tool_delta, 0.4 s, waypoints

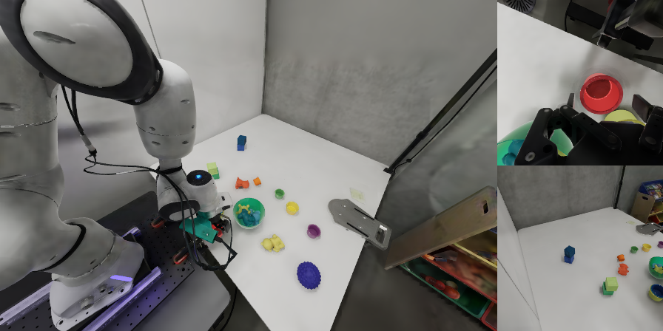R -137 678 303, 0 100 0, -92 0 39, 87. Camera 734, 1 69 72, 100 -2 0

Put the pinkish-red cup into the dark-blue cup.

R499499514500500500501
